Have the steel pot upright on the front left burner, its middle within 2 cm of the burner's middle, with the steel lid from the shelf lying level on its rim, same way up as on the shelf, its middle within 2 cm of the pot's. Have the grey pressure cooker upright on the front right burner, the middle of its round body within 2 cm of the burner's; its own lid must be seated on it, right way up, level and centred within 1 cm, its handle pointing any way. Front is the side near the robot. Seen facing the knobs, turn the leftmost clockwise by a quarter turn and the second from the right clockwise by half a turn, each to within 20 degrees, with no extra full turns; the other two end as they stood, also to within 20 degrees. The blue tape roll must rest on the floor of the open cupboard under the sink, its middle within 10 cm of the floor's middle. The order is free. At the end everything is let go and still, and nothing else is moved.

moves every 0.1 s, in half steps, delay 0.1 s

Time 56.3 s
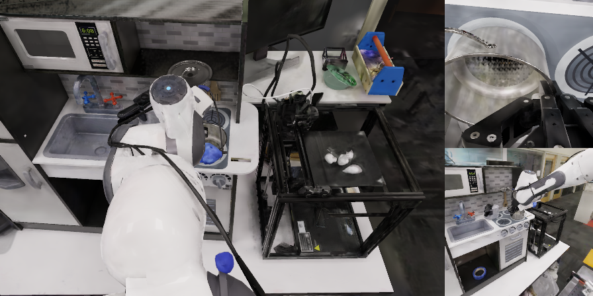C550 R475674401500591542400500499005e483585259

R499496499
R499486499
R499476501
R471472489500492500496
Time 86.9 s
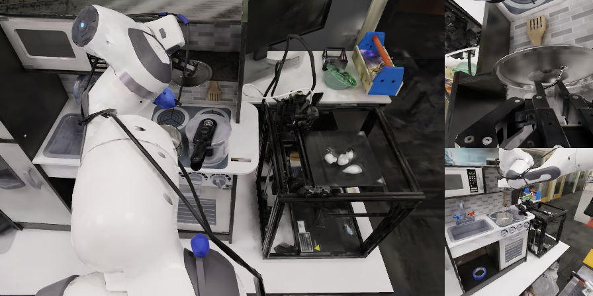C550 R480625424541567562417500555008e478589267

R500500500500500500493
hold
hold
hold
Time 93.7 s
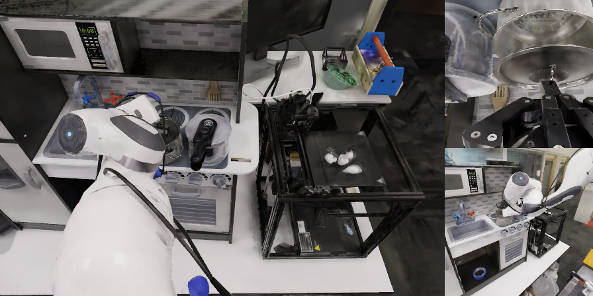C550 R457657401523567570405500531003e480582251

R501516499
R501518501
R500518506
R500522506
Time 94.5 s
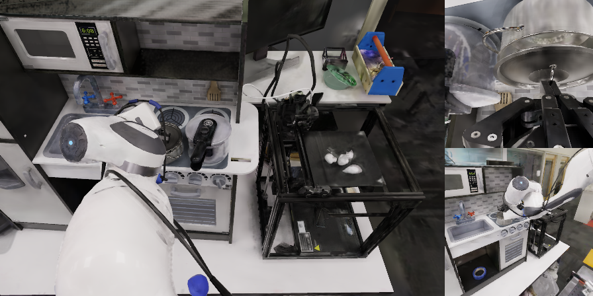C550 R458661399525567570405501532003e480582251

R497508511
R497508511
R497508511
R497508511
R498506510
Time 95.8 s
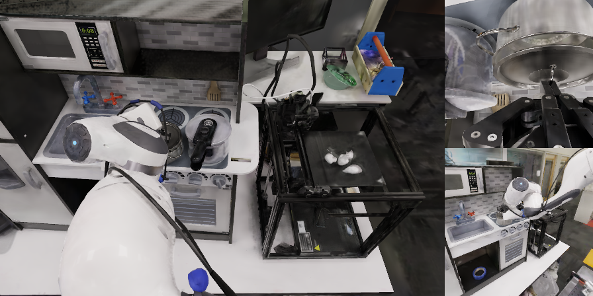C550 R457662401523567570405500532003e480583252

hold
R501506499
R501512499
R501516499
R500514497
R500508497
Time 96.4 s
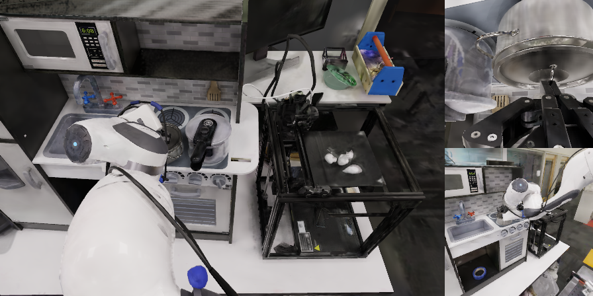C550 R458664401524567570405500532003e480583253

R500504497
hold
hold
R500500497501500501533
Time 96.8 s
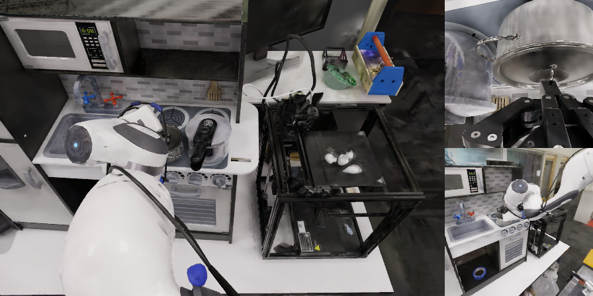C550 R458664401524567570405500532003e479583253

R500500497501500501533
R500502497500500500532
R502502496500500500519
R502502496500500500507
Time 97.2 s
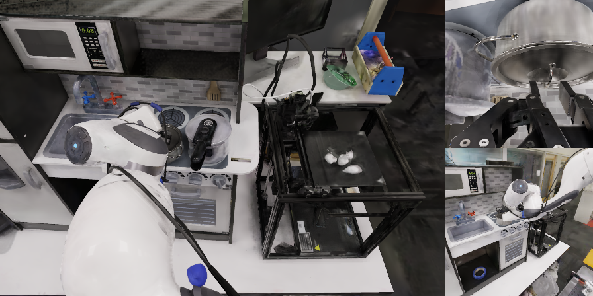C550 R457664401524567570405500532036e479583253

R502502496
R502502496
R502502496
R502502496
R502502496
hold
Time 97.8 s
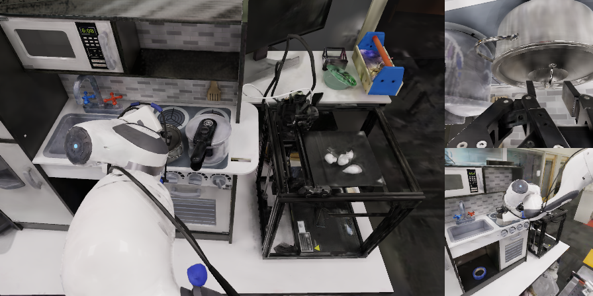C550 R457664401524567570405500532036e479583253

hold
R495482483
R489462467
R485446451
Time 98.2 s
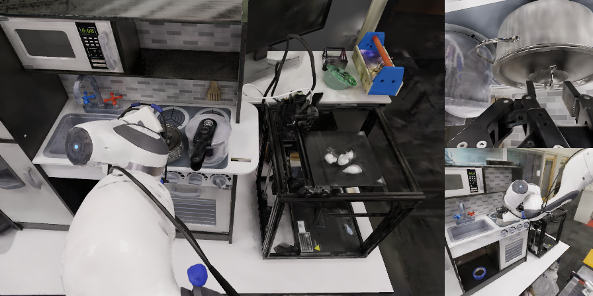C550 R457663401523567571405499532036e480582252

R482436435
R471462421503496489500
R461490409507492478500
R464510419508492476500
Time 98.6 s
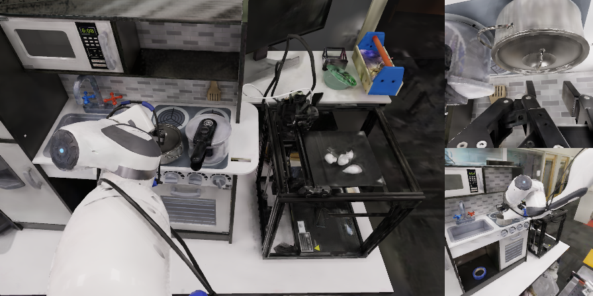C550 R452657394523563574404502528036e481580245

R466526420514490474500
R467530425519488470500
R479520441515492475500
R479526441518490475500
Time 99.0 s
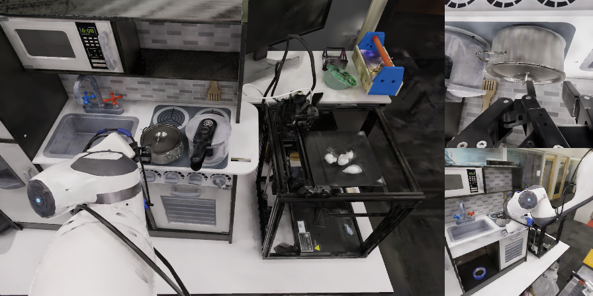C550 R446663384525554581403512521036e480579240

R479526444526488472500
R482540444531484469500
R483552443534482469500
R490562453535482471500
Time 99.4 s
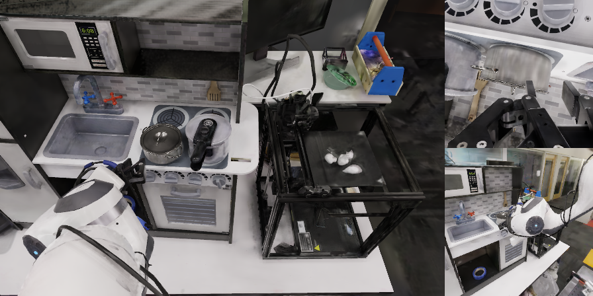C550 R442671376523539589404524514036e479579239

R495568464537480472500
R500576482537482475500
R502576493532482479500
R501568501528486483500
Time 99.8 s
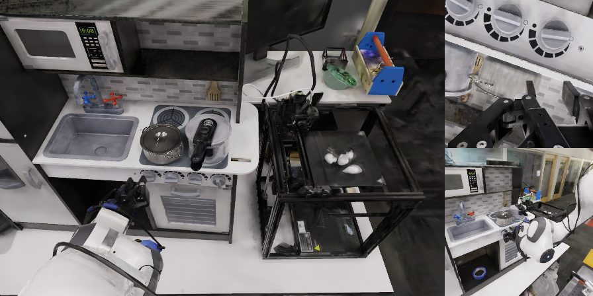C550 R443682371516519597406534509036e476581244

R500556506523488487500
R498542507520490490500
R495530507516492491500
R500522506515494492500
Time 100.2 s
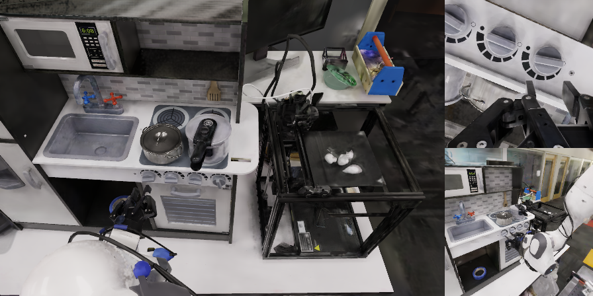C550 R444691371511510599408538506036e472583252

R501516504513496494500
R504512504513498494500
R505512506512498495500
R507512505512498495500
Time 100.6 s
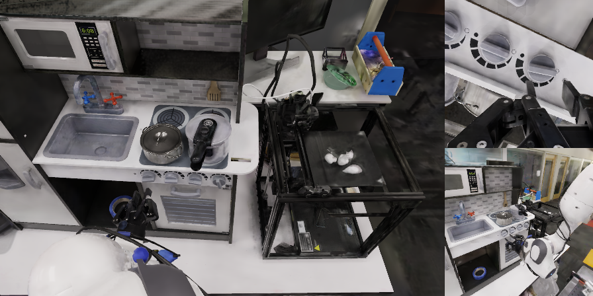C550 R443695371507505600409540504036e470586258

R507512505512498495500
R507506505508498449500
R506502503502500404500
R503496503500500368500
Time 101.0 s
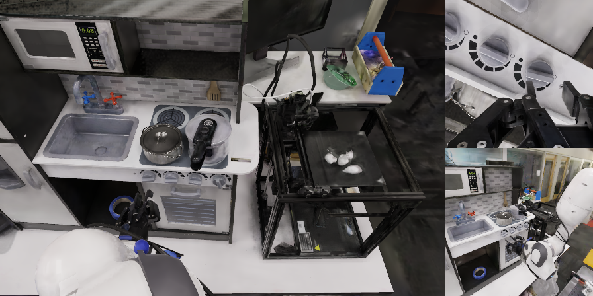C550 R444697371505503600418557503036e469588261

R500490503498500351500
R498488504498500346500
R501488504497500341500
R501490504495500340500
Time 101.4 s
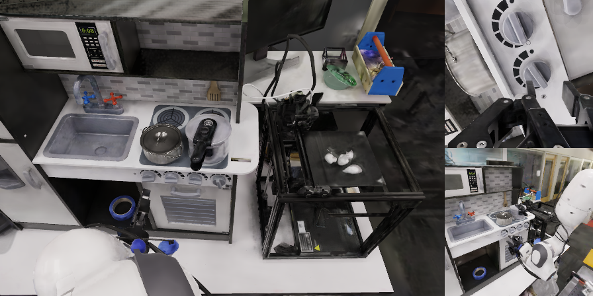C550 R444697371506502600479598499036e468588261

R501490504495500340500
R500492503494500338500
R500492503493500337500
R500494503493500337500
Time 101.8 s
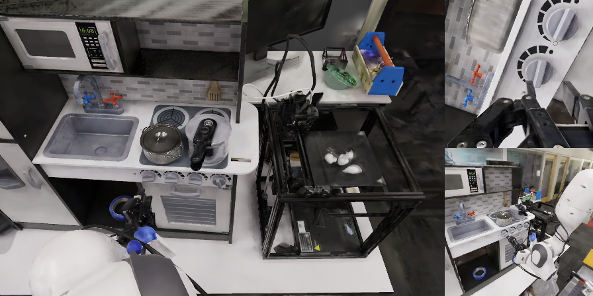C550 R444697371506501600555584496036e467588261

R500494503493500334500
R501492504493500334500
R501492504491500332500
R501492504493502331500
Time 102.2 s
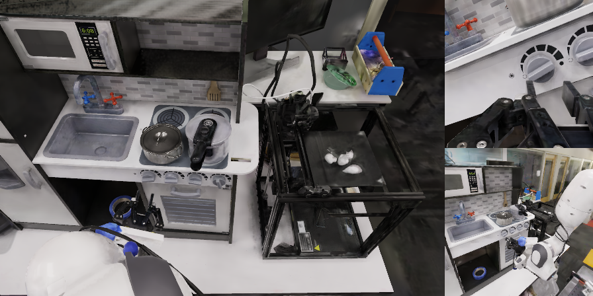C550 R444697371505501600598520495036e466588260

R498490504492502330500
R498490504493502328500
R501490504492502327500
R503490506493504325500
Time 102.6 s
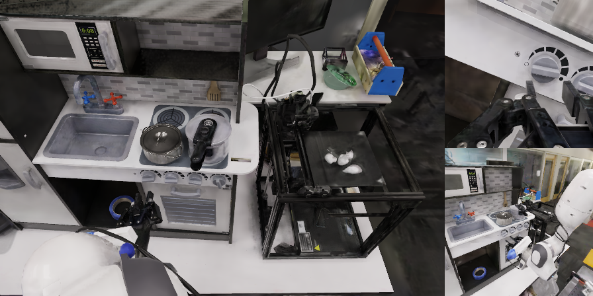C550 R444697371504501600583444497036e465588260

R504490504493504325500
R504490504493506323500
R504490504493506323500
R507490505495506367500
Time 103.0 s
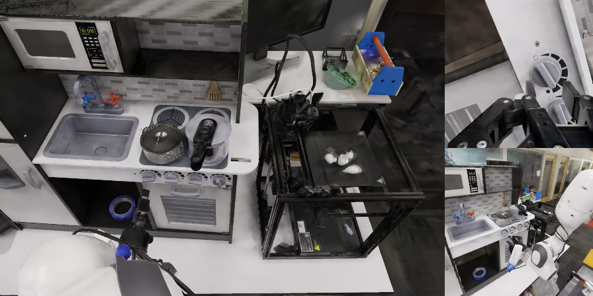C550 R443697371503501600519402500036e464588259

R507492505497508413500
R507492505498508453500
R507492505501508477500
R507492505501510486500
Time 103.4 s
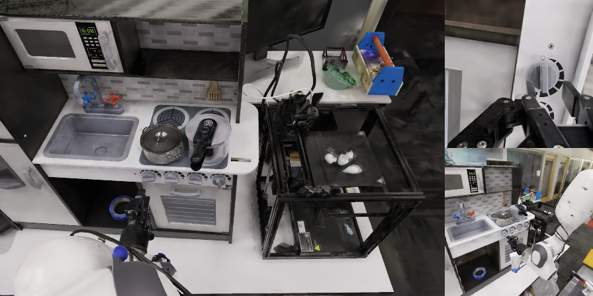C550 R443697371502501600486401501036e464588259

R508490506502510490500
R510490505502510493500
R507490505502508496500
R504492504502506496500
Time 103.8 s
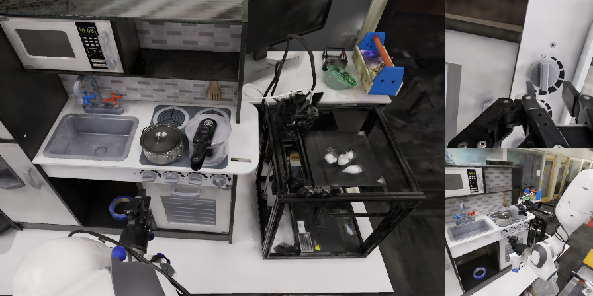C550 R444697371505501600482402502036e463588258

R503494503
R503496503
hold
hold
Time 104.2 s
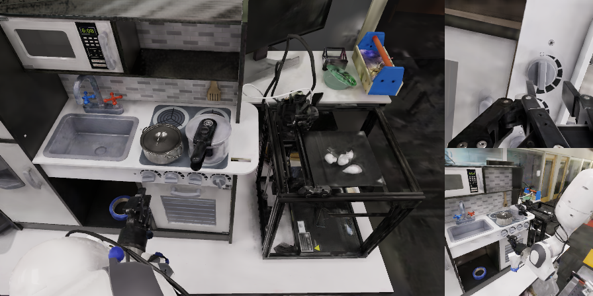C550 R444696372506500600481402502036e463588258

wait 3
R498502515
R499502528
R497504538
R498508537
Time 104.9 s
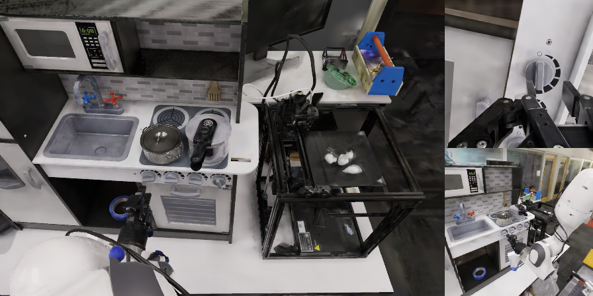C550 R444695373507499600481402501036e463588258

R497514535
R498518531
R498518531
R500516530
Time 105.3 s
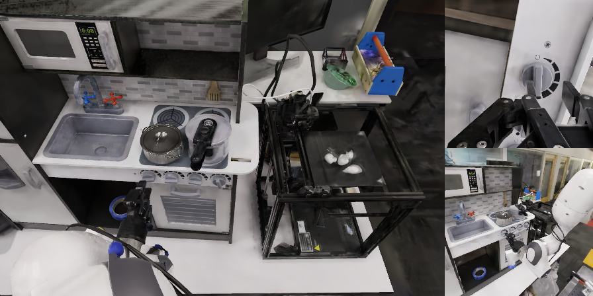C550 R444694377508499600481402500036e462589260

R500516530
R500514530496496498500
R500514524496494498500
R498514518496494498500
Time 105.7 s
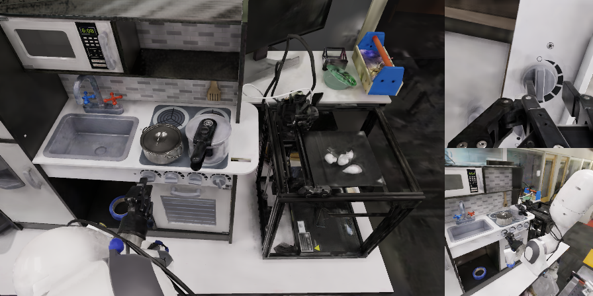C550 R445694380509499600481402500036e462590261

R496514514496494498500
R494514511496494498500
R495514510496494498500
R495514510499494499500
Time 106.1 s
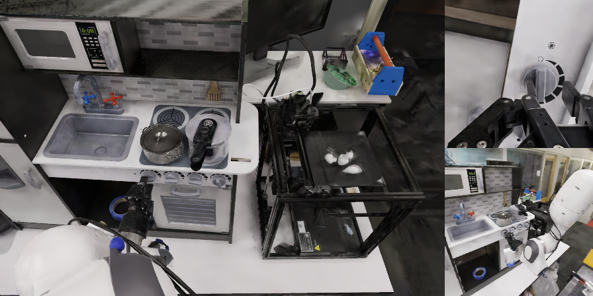C550 R445695381509500600481402501036e462590262

R495512510499494499500
R498510507
R496506504
R496502501
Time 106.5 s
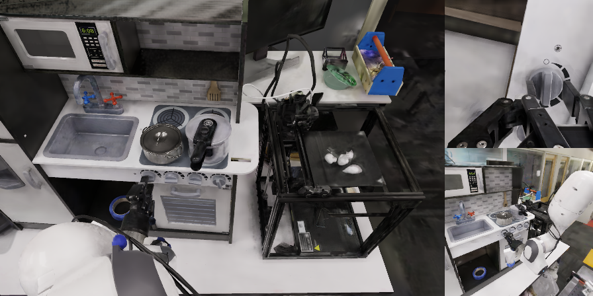C550 R445696382507500600479402502036e461591263

R496500498
R497498497
hold
hold
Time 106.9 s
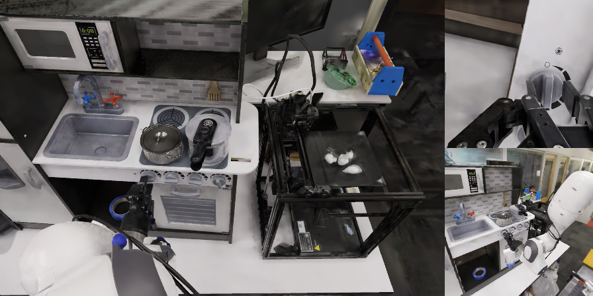C550 R444696382506500600480402501036e461591263

hold
hold
hold
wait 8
R500498497500500500465
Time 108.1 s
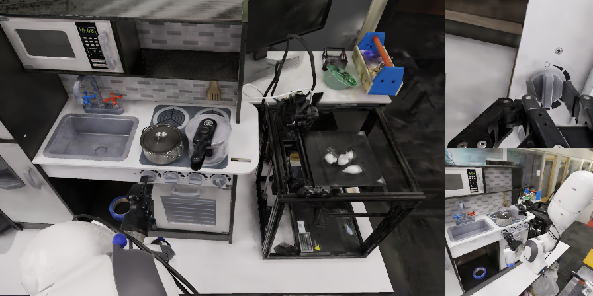C550 R444696382506500600480402501036e461591263

R500498497500500500465
R500498497500500500467
R501498499500500500482
R501498499500500500491
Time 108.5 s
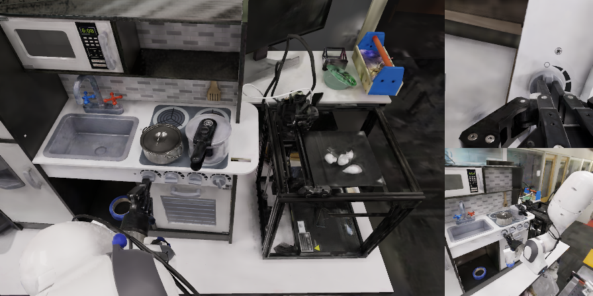C550 R444696382506500600480402501010e462591263

R501498499500500500491
R501498499500500500491
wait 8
R501498499503500545491
R501498499505500589491
R501500499508500622491
R501500499507500636491
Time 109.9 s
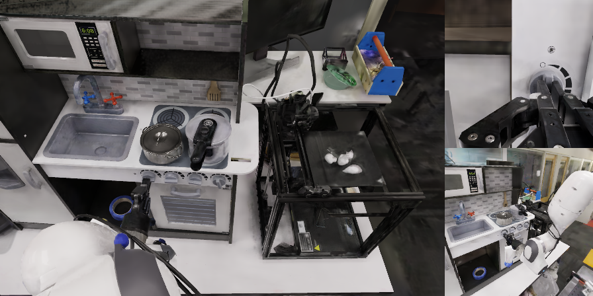C550 R444696382506500600516401499010e463591263

R501502499507500642491
R501502499508500643491
R500504497508502643491
R500506497507502645491
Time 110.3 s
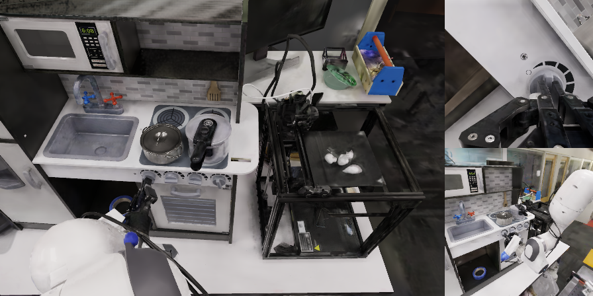C550 R444696382505500600574433496010e465590264

R499506499505502601491
R497506497503500557491
R496508498502500523491
R496508498501500510491
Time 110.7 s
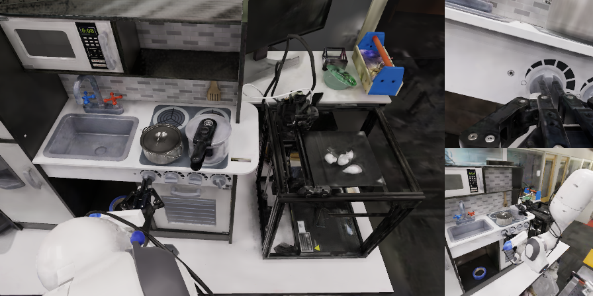C550 R445695382506500600597477495010e466590264

R496508498
R496508498
R496508498
R496508498
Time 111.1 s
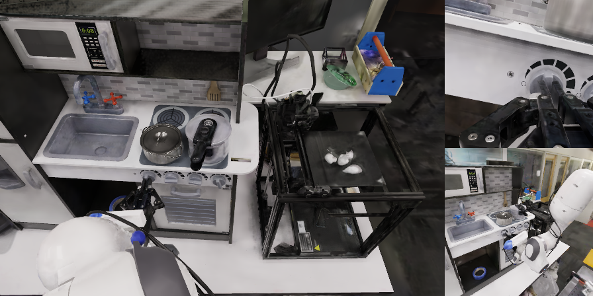C550 R445695382506500600598481494010e466590264

R496508498
R496508498
R496508498500500500526
R496508498500500500526
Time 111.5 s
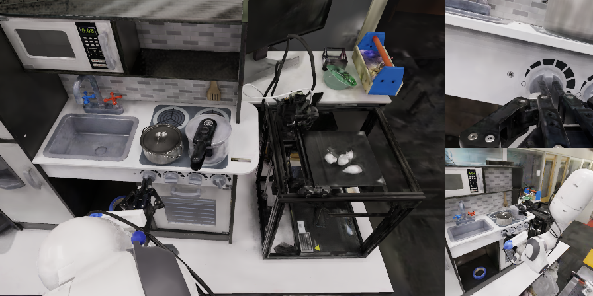C550 R445695382506500600598481494010e466590264

R496508498500500500526
R499504501501502499514
R504502507
R505502509
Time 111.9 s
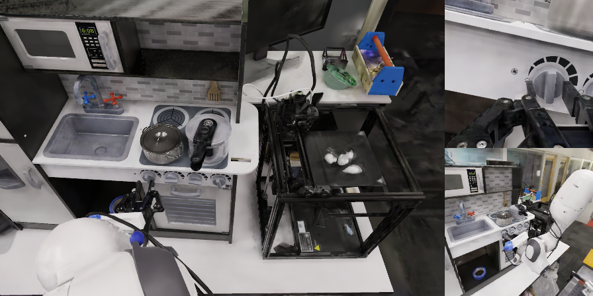C550 R444696381505500600598481495036e466590264

R504502507
R502502509
R502500509
R502500509
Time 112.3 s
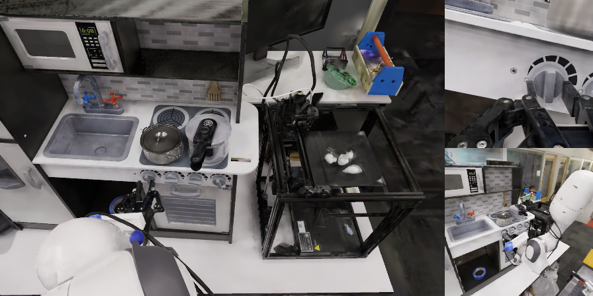C550 R444696381505500600598480495036e466590265

R501500507
R501502504
R499502472
R496502439
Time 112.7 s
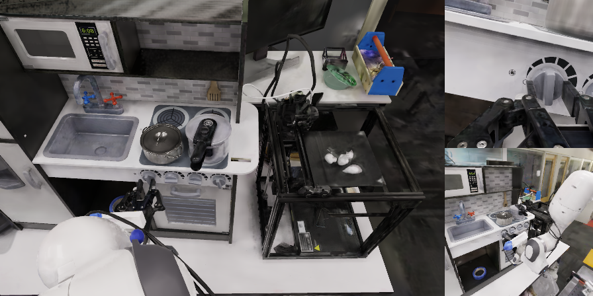C550 R445696382506500600598481494036e465591265

R495500440
R525494447498502489500
R561486461497504479500
R571480471498506477500
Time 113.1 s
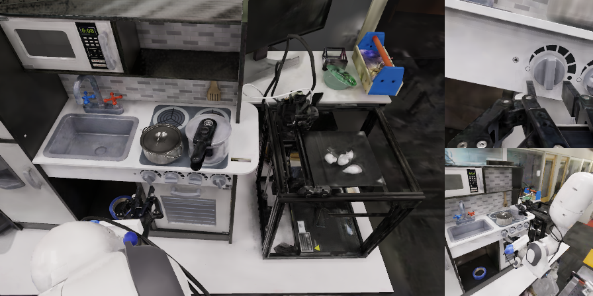C550 R445699377507501600597478493036e465591264

R586474473497506473500
R589474473497504470500
R576474474497502473500
R578476473497500470500
